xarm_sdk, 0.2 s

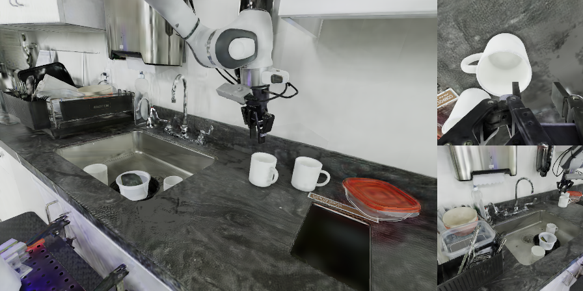R 638 -221 143, 17 -11 -98, 51 86 0, 38. Camera 16 -456 360, 80 48 -37, 54 -84 8
arm.set_servo_cartesian([638.2, -221.5, 143.4, -179.7, 11.6, 149.6])
arm.set_gripper_position(374)

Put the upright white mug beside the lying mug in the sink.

arm.set_servo_cartesian([640.2, -221.3, 121.8, -180.0, 11.6, 149.5])
arm.set_gripper_position(372)
